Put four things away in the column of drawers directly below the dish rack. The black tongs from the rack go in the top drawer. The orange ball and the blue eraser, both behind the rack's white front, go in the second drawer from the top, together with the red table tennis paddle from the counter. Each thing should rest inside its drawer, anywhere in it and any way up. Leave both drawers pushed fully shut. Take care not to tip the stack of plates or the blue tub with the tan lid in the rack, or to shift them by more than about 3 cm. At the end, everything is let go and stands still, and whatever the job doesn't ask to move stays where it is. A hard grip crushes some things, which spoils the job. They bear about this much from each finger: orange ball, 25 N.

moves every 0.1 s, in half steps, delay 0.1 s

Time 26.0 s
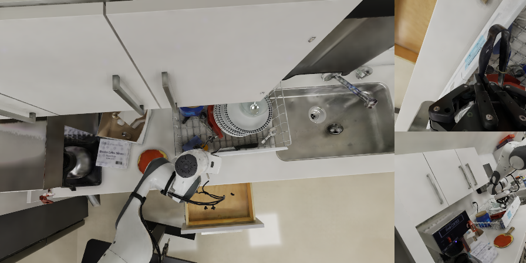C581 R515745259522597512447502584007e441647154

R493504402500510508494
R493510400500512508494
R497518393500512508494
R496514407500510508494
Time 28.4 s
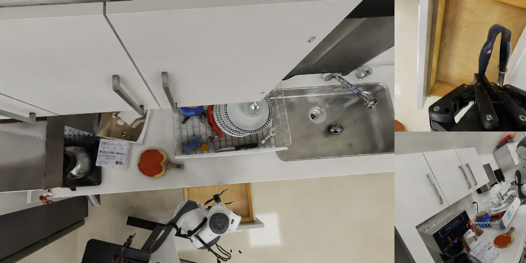C581 R533781201511599499472504596007e453643145

R490582488
R491584496
R491592502
R493578503
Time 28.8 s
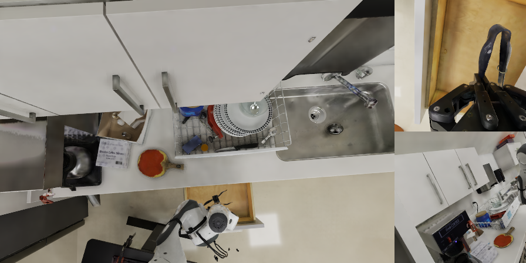C581 R533793198510599499473504596007e457649149

R495582503
R497586503
R497592505
R497578505
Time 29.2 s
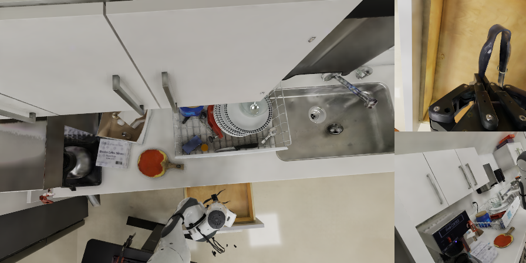C581 R532805198510599498473504596007e461657153

R499582504
R499584506
R499590506
R499592506
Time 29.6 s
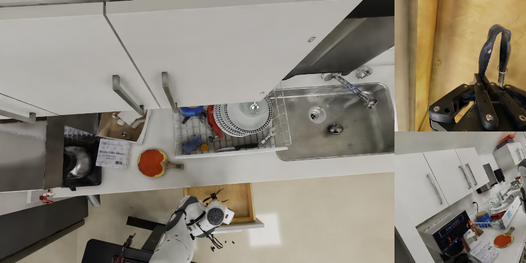C581 R532817198510600498473504596007e465666156

R499590506
R499564506
R499536506
R498514508
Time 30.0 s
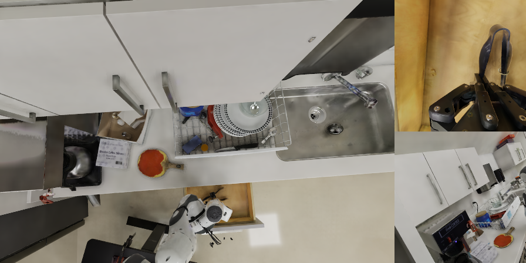C581 R532829197510599498473504596006e468675159

R495502505
R493500503504500501529
R492500500503500503529
R492472500503500503527
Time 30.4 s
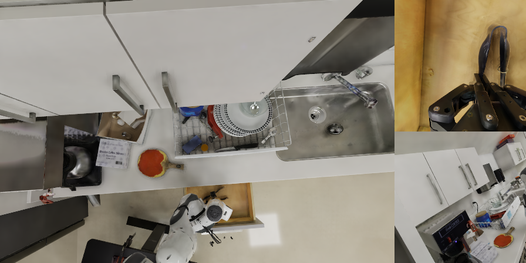C581 R533830198510599499473504596012e469676159

R494444499502500500518
R497398497502500500510
R493362494
R489338475502506509500
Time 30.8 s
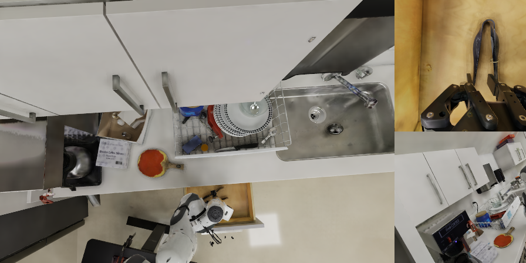C581 R534825201511599502473501596035e468673157

R483330457502512517500
R481348438505520526500
R483370427507526532500
R483402429509526533500
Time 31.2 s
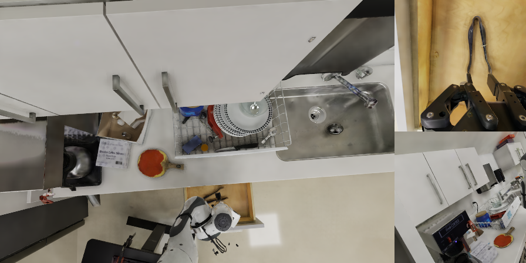C581 R537804199506600505479496598035e467658150

R483424439510524529500
R474452460506514520500
R468472477503508513500
R464484488500502508500
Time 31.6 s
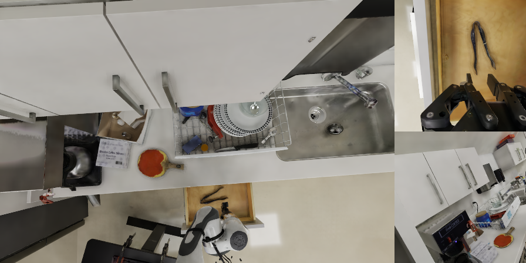C581 R539794191496599510491490599035e469650141

R465490492498502508500
R469490491499500506500
R473488490499502506500
R477488491
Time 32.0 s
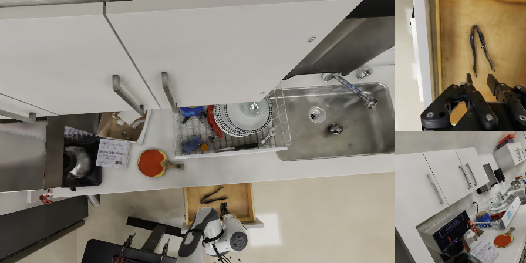C581 R537794191494599510491489599035e469649140

R483488492
R491492496
R496496499
hold
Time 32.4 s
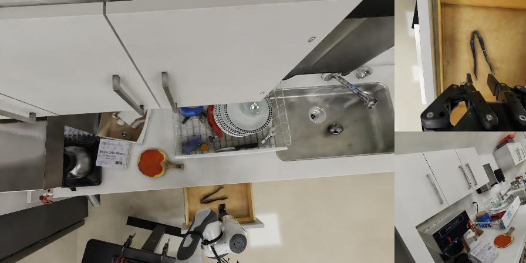C581 R535793190492599510492489599035e468647139

hold
R504504501
R504504499
R504504499
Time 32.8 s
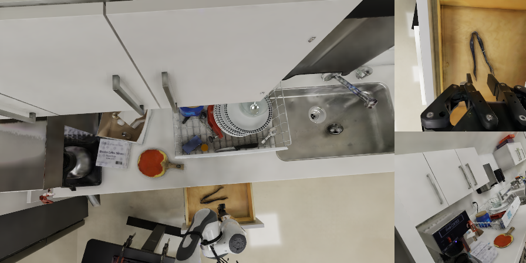C581 R534792190492599510492489599035e468646139

R504504499
R504504499
R504504501
R504504501
R504504501
R504504501
R504504501
R503504503
R503502503
R503502503
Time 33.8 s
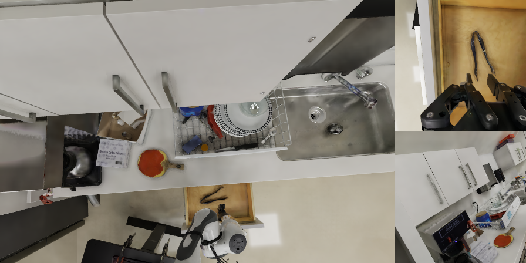C581 R534793190492599510492490599035e468647139

R503500503
R503500503
hold
hold
hold
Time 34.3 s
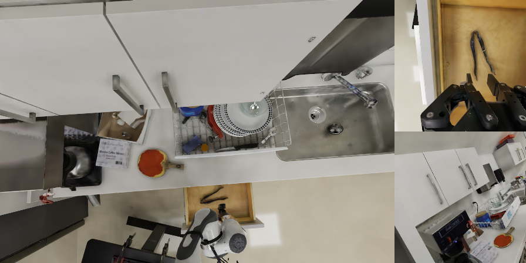C581 R535793190492599510492490599035e468647139

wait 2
R496496471507500506500
R490492443512500513500
R488492440514498513500
R480484424517496516469
R470474420522496519469
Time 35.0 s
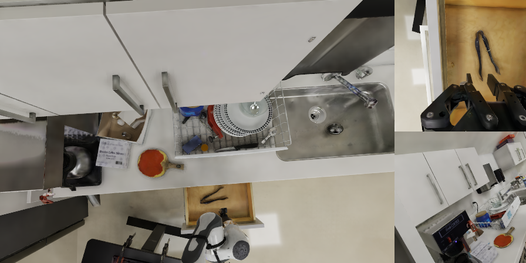C581 R536794184489599512494487599033e471647137

R464468412526496522472
R465466427523496517481
R471470424528496512490
R475476425535498510500
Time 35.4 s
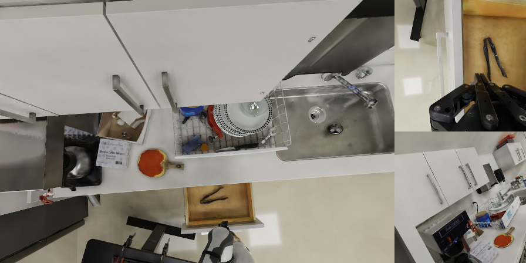C581 R535794172480596521496478597004e475644128

R475482425537498508500
R491494428543500499500
R505504440548502488497
R517514452549504480497
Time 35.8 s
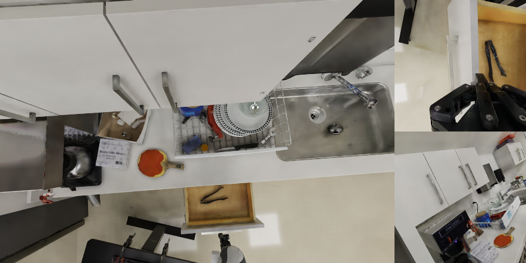C581 R535794160478590538499461592003e480643119

R523524460550504476498
R524546475548504476500
R523566489546504477500
R517580516536502485500
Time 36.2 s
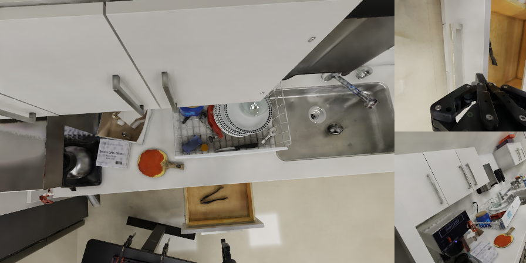C581 R539799154489580560497440580001e487647109

R512586539529500490500
R509566545518498494500
R507552551513498495500
R508540549511500496500
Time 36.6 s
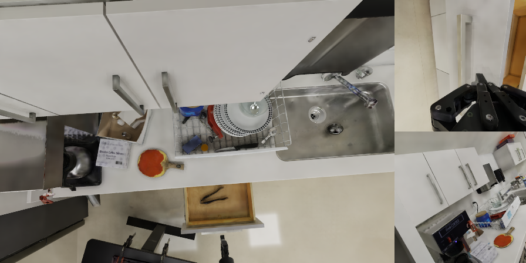C581 R539811156492572569496430572001e495657106

R507534551511500494500
R505536550511500494500
R500526566515500497500
R498516584517500498500
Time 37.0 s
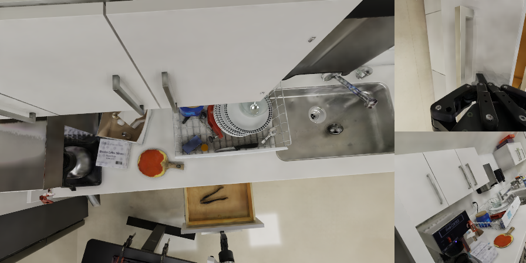C581 R540816163493569572496428569000e499664107

R496504593517500498500
R493496609519498498500
R491494615519498498500
R493494617521498496500
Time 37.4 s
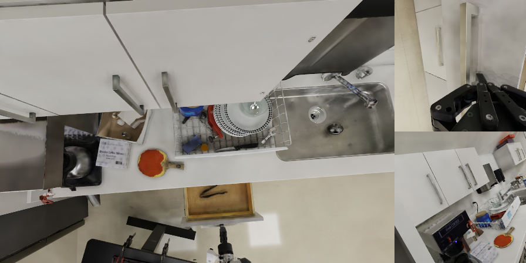C581 R539818173493564576497423564000e501669109

R492492619521498496500
R492492621521498496500
R492492619521500498500
R492492619521500498500
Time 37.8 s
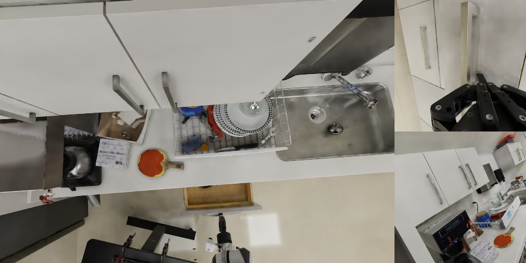C581 R538818187492558581497419558000e502673112

R492490621523500499500
R492490619521500498500
R492490619521500496500
R492490619521500496500
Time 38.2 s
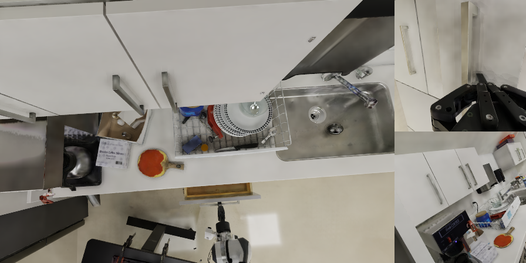C581 R537819202492552585498414552000e502679116

R492490619521500496500
R492490619523500499500
R492488619523500499500
R495490599519500498500
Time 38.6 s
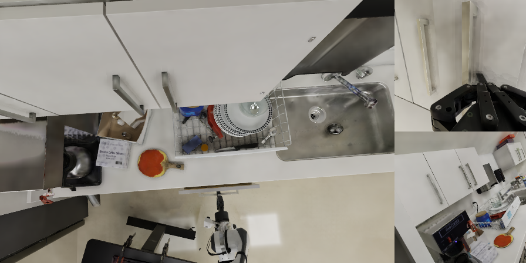C581 R535818216492544589498410544000e502685121

R497490581515500497500
R499490561511500496500
R500490549509500498500
R501490543509502498500
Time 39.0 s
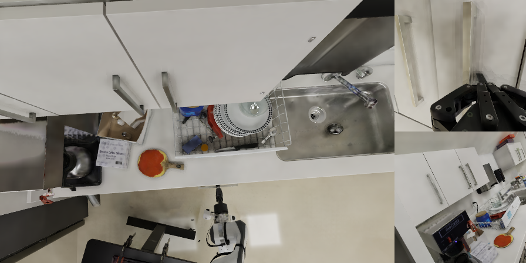C581 R534818226491539591498408539000e502690124

R501490541509502498500
R501490541509502498500
R501490543509502498500
R500488545507502497500
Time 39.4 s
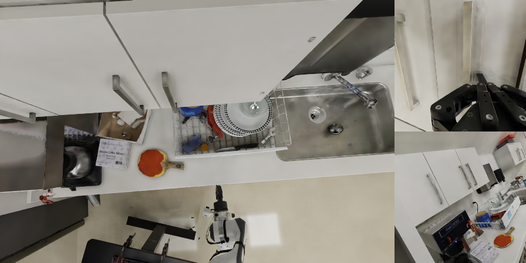C581 R534818229491537592498407537000e502692125

R500488545507502497500
R498486545507500497500
R498486545507500497500
R500486518505500497500
R502486492500500498500
R505486468498500498500
R505486448497500497500
R506486434495500497500
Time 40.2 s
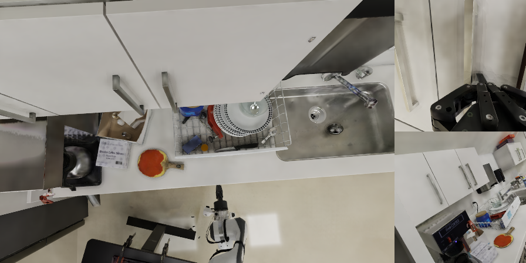C581 R535819229492537593498407537000e502693125

R502490427493500496500
R496490436493498496500
R490490445493496496500
R485484458495496497500
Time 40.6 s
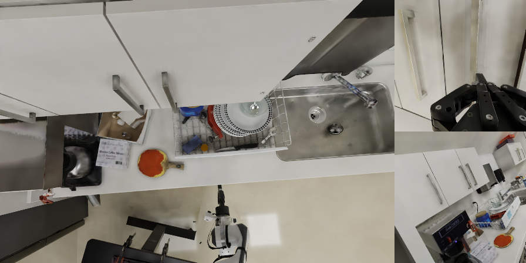C581 R537820222494539592499408539000e503691122

R485478466495494497500
R484476468495494497500
R486476468495494495500
R489476467497496497500
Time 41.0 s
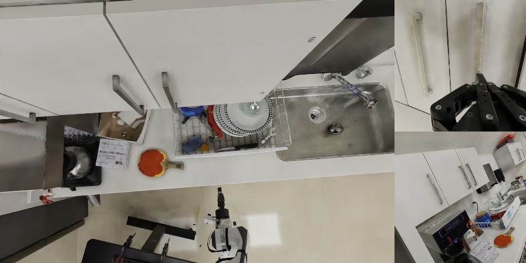C581 R537820218494541591499409541000e503690121

R489478467497496497500
R488478473497496497500
R486478479499494496500
R485478484499494496500
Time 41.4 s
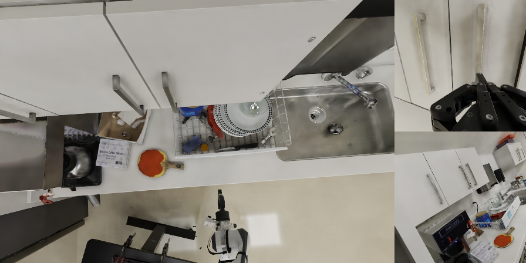C581 R538820215494542591499409542000e503688120

R486478487499494496500
R486478489499494496500
R486478489498496498500
R490478490
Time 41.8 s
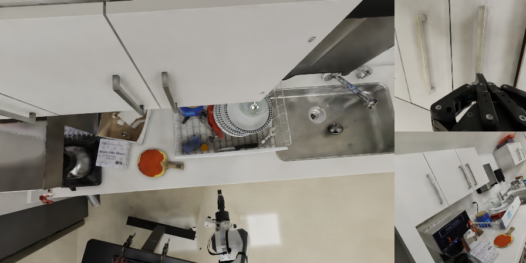C581 R537820215493542590498409542000e503687120

R494484490
R495490495
R498496498
R498502502
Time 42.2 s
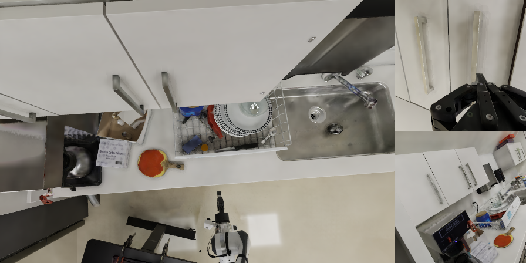C581 R536817213492543590497410543000e503684119

R499504504
R501504504
R503504505
R503504505
R503504505
R503504505
R505504503
R505504503
R506506501
R506506501
R504504501
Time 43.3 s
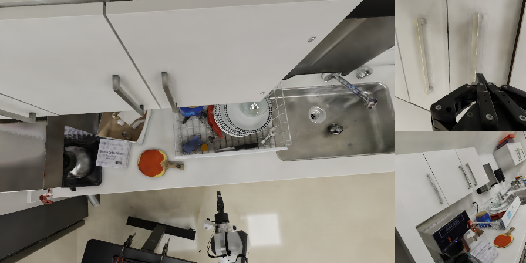C581 R535817213492543590497410543000e503684119

R503504503
hold
hold
hold
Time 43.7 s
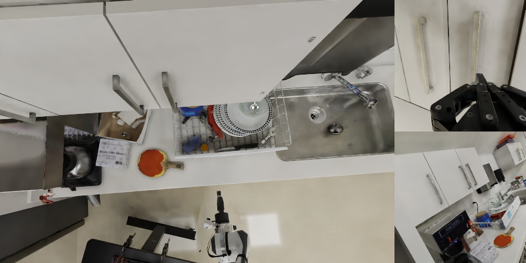C581 R536817214492542590497409542000e503685119

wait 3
R496526499496500499500
R492554500492500498500
R489582502488500497538
R487600503486498497538
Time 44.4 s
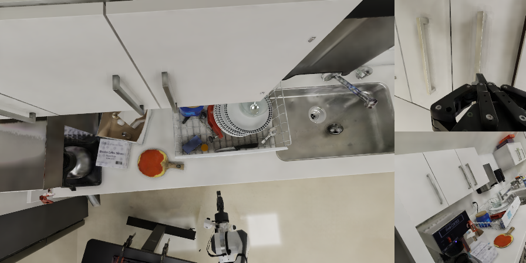C581 R535820213493544590497410543002e503687119

R486604507484498497535
R490608506482498496526
R492610507482500496518
R496604507482500496509
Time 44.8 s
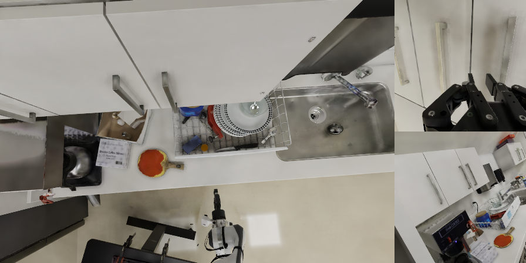C581 R532834213492549587497413549033e503696123

R498604510484500497500
R499606514484500497500
R501588515486502497500
R502582527488502497500
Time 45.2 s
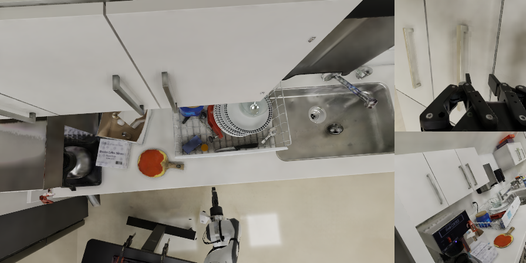C581 R530848214492555583495416554039e501706127

R504578540490502498500
R506568548492502500500
R505562554494502501500
R503552550494502499500
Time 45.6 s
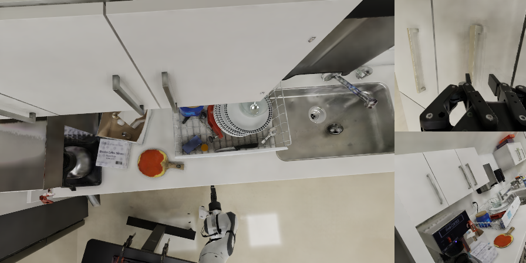C581 R529857219493557582495418557039e497716131

R505544542
R508534530
R507526522e467532532
R507520514e474520527
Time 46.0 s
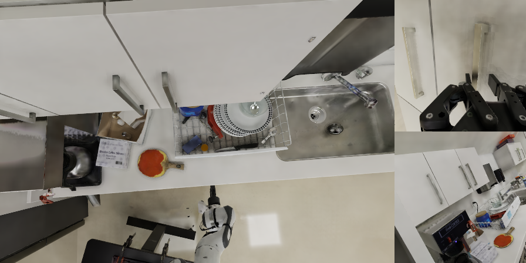C581 R529862225493558582495418557039e493723135

R506512510
R504504511498500502462
R504502509500500502462
R503502505500500502465
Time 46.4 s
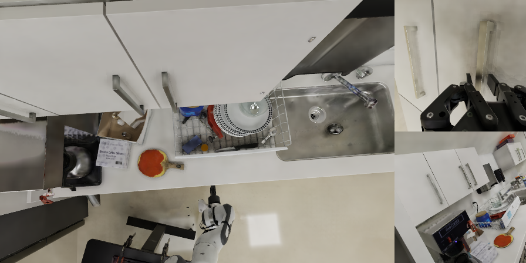C581 R529864226494559581495419559031e491725137

R501502504500500502474
R499502504500500502483
R499502504500500502484
R499502504500500502484
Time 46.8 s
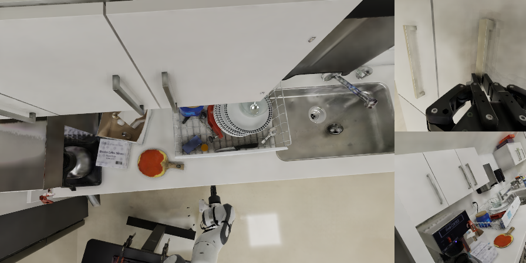C581 R530864226493559581495419558017e490725138

R499502504
R499502504
R499502504
R499502504
R502502474
R504502446
R506502415
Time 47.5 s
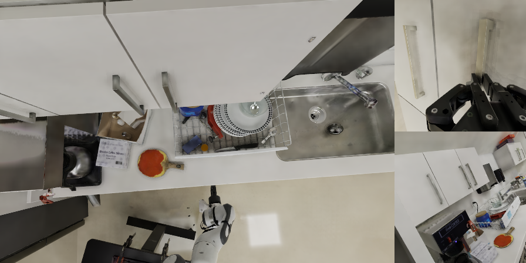C581 R530864226493558581495419558017e491725137

R508502387
R511502365
R510502379494502499490
R509502373492502498490
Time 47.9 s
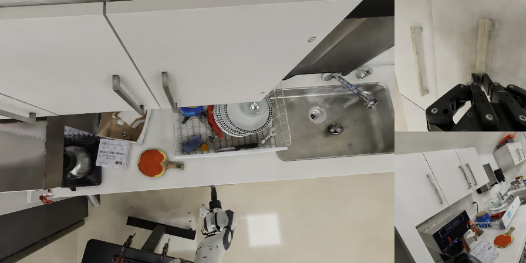C581 R530864218492556582495417556017e494723134

R510502371492502498490
R511502367492502498490
R509502385492502498490e525460471
R509502381492502498490e523462468
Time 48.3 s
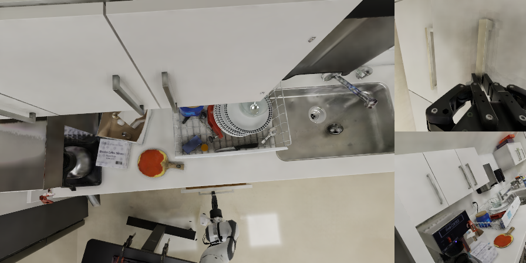C581 R532864205492556583495417555017e498720128

R510502377490502498490
R510502371490502498490
R508502389490502498490
R509502383490502498490
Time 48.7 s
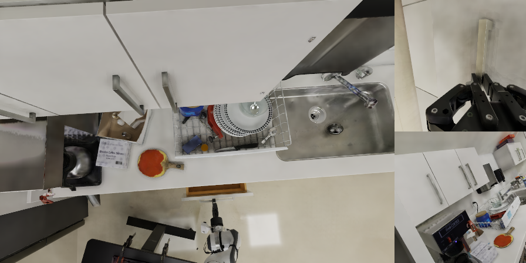C581 R533864193492556583495417555017e500717124

R510502377490502498490
R510502369492502498490
R508502387492502498490
R509502381492502498490
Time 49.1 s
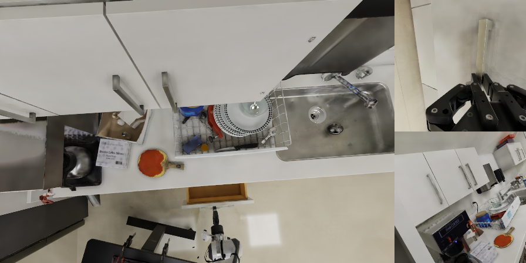C581 R533864182492556583495417556017e503715120

R510502379492502498490
R509502373492502498490
R507502391492502498490
R508502389492502498490
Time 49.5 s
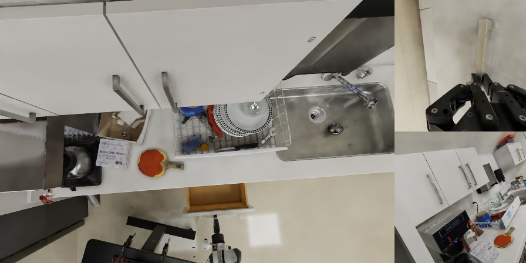C581 R535864169492556583495417556017e504714115

R507502391492502498490
R508502397492502498490
R507502403492502498490
R506504417492502498490
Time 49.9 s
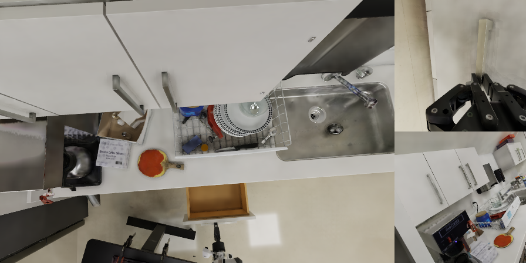C581 R535864158492556583495417556017e506713110

R506504428492502498490
R504504435492502498490
R504504444492502498490
R504504446492500498490
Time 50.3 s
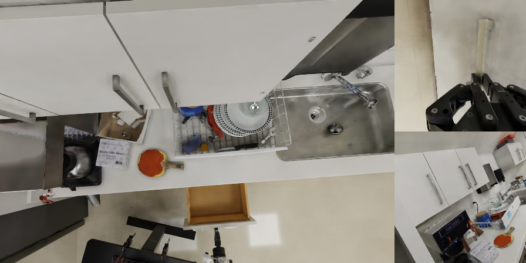C581 R536864152492556583495417556017e506713107

R503504447492500498490
R504504446492500498490
R504504446492502498490
R503504447492502498490
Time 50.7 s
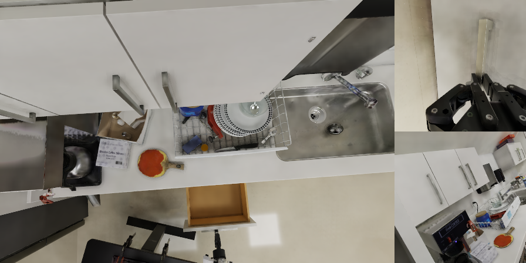C581 R536864149492556582495417556017e507713106

R502504453492502498490
R503504460492502498490
R502504464492502498490
R501504466492502498490
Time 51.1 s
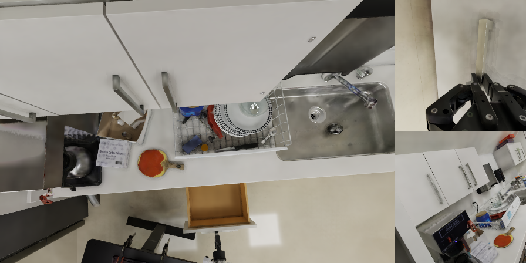C581 R536864147492556582495417556017e507713105

R501504466492502498490
R501504466492502498490
R501504466492502498490
R501504466492502498490
R501502466492502498524
R501502466492502498524
R510484443492502498524
